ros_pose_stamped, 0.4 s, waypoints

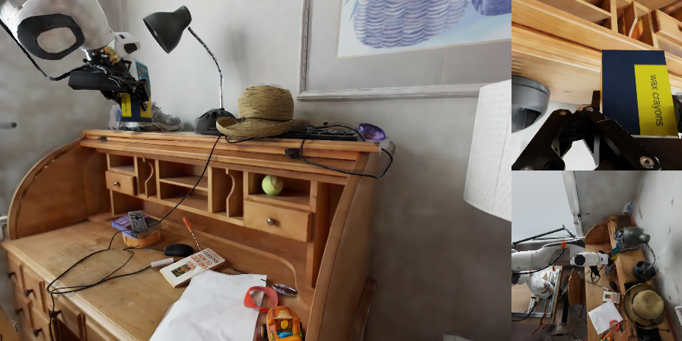R 627 142 502, 59 43 -68, -57 82 3, 61. Camera 228 -654 460, 77 61 -19, 62 -78 1
pose: {position: {x: 0.6265, y: 0.1424, z: 0.5023}, orientation: {x: -0.266, y: 0.877, z: 0.131, w: 0.377}}
gripper: {position: 0.0612}

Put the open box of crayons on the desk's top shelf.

pose: {position: {x: 0.7127, y: 0.1457, z: 0.4952}, orientation: {x: -0.186, y: 0.896, z: 0.087, w: 0.394}}
gripper: {position: 0.0219}
